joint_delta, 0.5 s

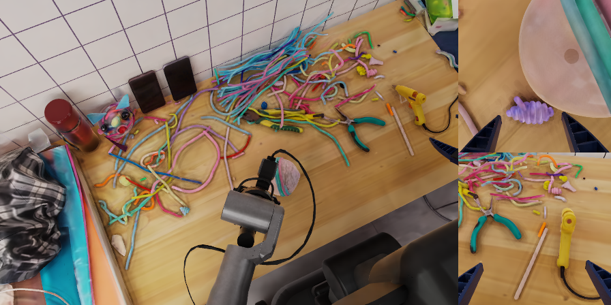R joints 50 -27 -12 -131 105 -29 42, 240 -317 144, 79 21 -57, 23 -97 -3, 102. L joints -12 51 -34 -113 -139 -65 -89, 314 196 32, 25 -23 -94, -68 -73 0, 59. Camera 161 357 1073, 28 -13 -95, -43 -90 0

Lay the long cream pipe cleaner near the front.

L507519627496517386280482
